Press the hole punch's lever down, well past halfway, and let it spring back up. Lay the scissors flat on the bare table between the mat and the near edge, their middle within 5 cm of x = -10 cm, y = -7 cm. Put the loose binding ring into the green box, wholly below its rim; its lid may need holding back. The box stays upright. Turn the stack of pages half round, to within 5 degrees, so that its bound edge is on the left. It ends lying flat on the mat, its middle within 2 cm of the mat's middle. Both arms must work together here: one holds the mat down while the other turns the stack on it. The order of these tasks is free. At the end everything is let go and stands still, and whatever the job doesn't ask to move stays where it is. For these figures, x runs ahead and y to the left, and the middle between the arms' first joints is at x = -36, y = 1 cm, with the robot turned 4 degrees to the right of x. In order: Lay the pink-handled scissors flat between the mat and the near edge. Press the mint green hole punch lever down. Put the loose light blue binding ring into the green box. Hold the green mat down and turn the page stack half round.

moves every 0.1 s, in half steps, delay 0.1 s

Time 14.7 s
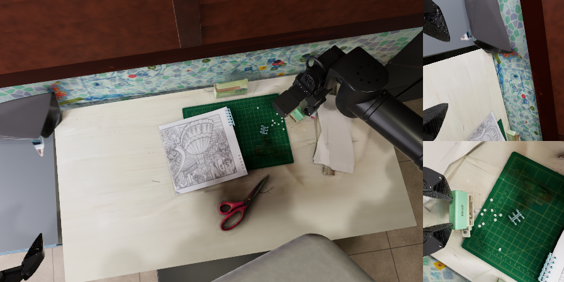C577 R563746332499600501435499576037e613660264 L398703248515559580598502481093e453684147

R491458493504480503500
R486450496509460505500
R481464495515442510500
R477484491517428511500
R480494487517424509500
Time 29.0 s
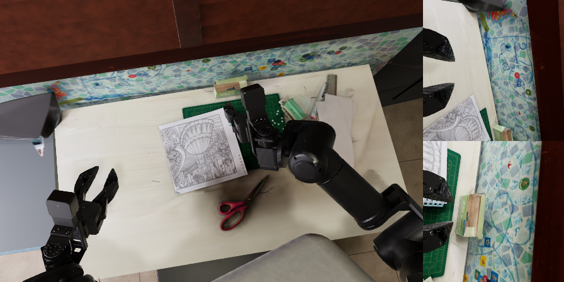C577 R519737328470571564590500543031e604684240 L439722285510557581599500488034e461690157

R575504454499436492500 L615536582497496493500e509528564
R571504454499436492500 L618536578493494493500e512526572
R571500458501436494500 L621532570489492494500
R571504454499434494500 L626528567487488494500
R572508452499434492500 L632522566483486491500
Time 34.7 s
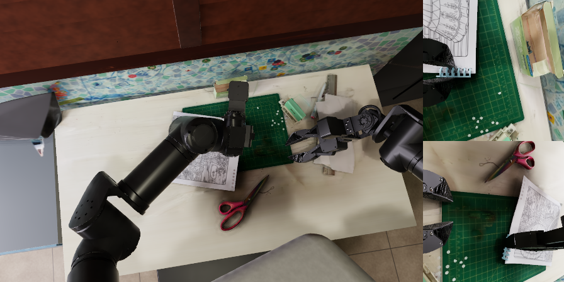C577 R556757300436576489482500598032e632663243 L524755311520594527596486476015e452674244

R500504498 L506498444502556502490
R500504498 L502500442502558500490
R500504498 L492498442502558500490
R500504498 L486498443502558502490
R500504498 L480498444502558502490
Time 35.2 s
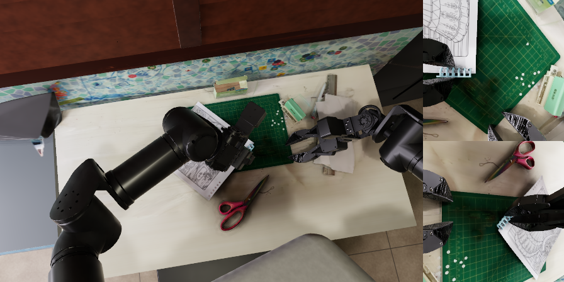C577 R556757300436576489482500598032e632663243 L525755296532594514571486431015e445667247

R500504498 L476500444502558502490
R500504498 L467500447502556502490
R500504498 L463500448502556502490
R500504498 L456500453502558502490
R500504498 L452500455500558502490e465456505
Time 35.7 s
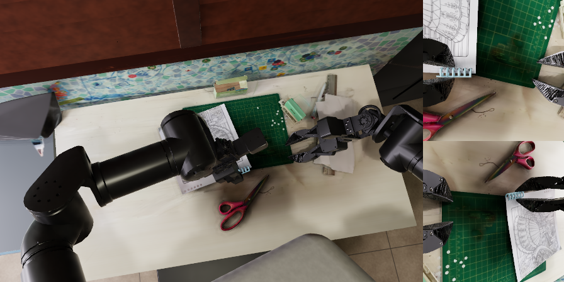C577 R556757300436576489482500598032e632663243 L519755282535594497527486405015e436656251

R500504498 L445500462500558502490e465458503
R500504498 L447502462500556502490
R500504498 L442502471502556502490
R500504498 L441502475500556502490
R500504498 L438502483500556502490
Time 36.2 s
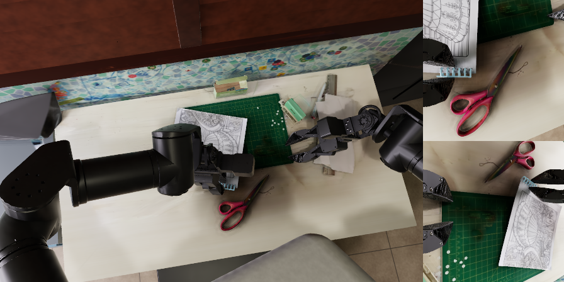C577 R556757300436576489482500598032e632663243 L507755273529594479475487404015e429646252

R500504498 L439502489500556502490
R500504498 L446502496500554502490e494488499
R500504498 L456502500502554502490e502498502
R500504498 L474502510500554502490
R500504498 L485502520500556502490
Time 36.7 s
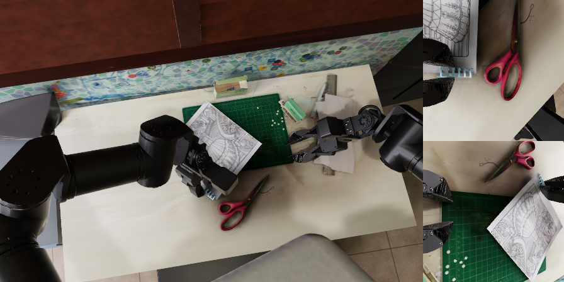C577 R556757300436576489482500598032e632663243 L496755271514593467431486429015e431643254

R500504498 L500500553502556500490
R500504498 L508500570500554502490
R500504498 L517500579502544502490
R500504498 L521502576502534502490e600548511
R500504498 L516502555502522502490e575546501
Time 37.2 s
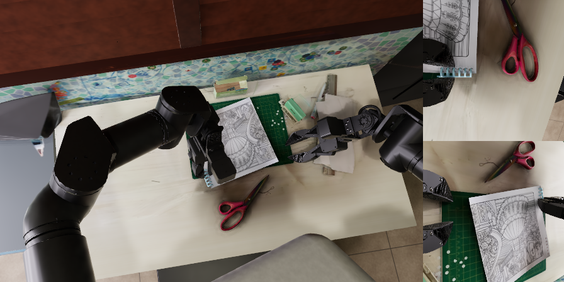C577 R556757300436576489482500598032e632663243 L497755286496594465406484468015e448646260

R500504498 L520504531500510498490
R500504498 L510500514
R500504498 L503500507
R500504498
R500504498
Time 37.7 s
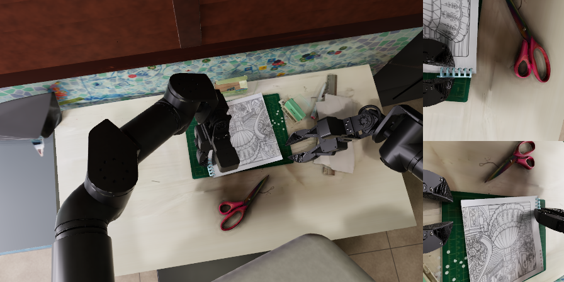C577 R556757300436576489482500598032e632663243 L500755290496594465405485472015e457651260

R500504498
R500504498
R500504498
R500504498
R500504498
R500504498
R500504498
R500504498
R500504498
R500504498 L500500500500500500522
R500504498 L500500500500500500522
R500504498 L500500500500500500519
R500504498 L500500500500500500508
R500504498
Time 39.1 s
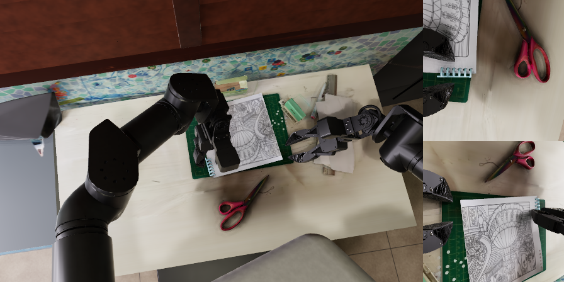C577 R556757300436576489482500598032e633663243 L500755290496594465405485472035e457651260

R500504498
R500504498
R500504498
R500496498 L499490504
R500486498 L501478508
R502462500 L499450518500498498500
R506442503 L494430525502496498500
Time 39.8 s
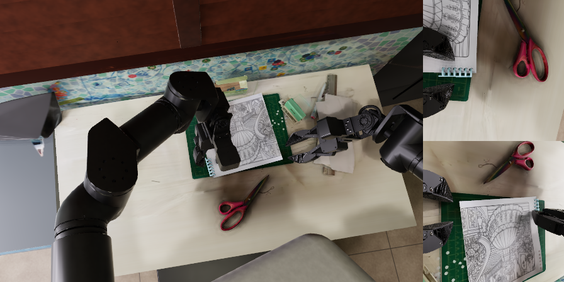C577 R556754300437577489483500598032e635660242 L500751290496593464405485472036e451648259

R524430503 L464426511511486492500e383460485
R540428504 L437430489516478484500e326458456
R556434504 L417434472519472479500
R561438499 L416436469521472479500
R557446498 L420446466517476482500
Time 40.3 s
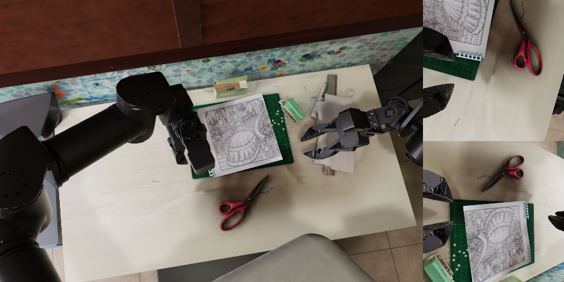C577 R566738300437577489483500598032e642650239 L485735288513597478411501454036e423639249

R551450499 L428452469516478484500
R533464499 L452468481512484488500e431492421
R522478499 L469478487507490493500e459502446
R507490497 L489490492503494496500
R502494500 L497496495
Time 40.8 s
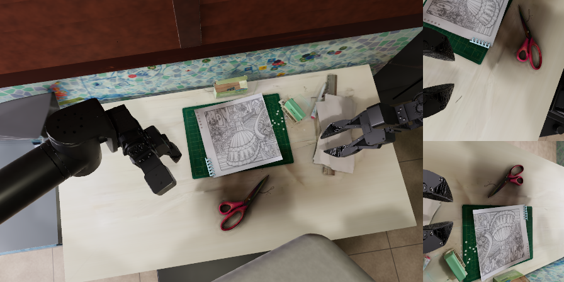C577 R574730300437577489483500599032e646642236 L473728284523597489418513444036e404636233

R498496500
hold
hold
hold
hold
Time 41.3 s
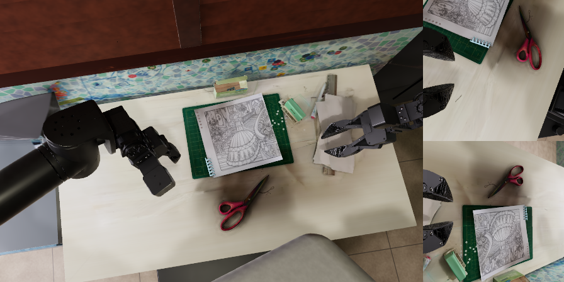C577 R574730300437577489483500598032e646641236 L473728284523597489419513443036e404636232

hold
hold
hold
hold
hold
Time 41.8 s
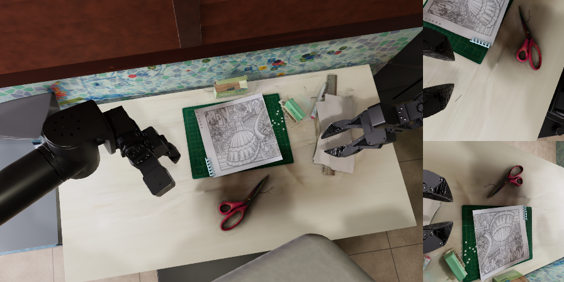C577 R574730300437577489483500598032e646641236 L473728284524597489419513443036e404636232

hold
hold
hold
hold
hold
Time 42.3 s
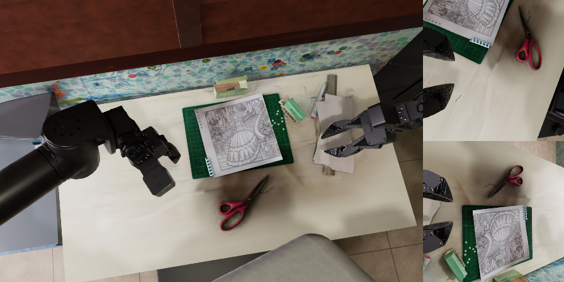C577 R574730300437577489483500598032e646641236 L473728284524597489419513443036e404636232

done
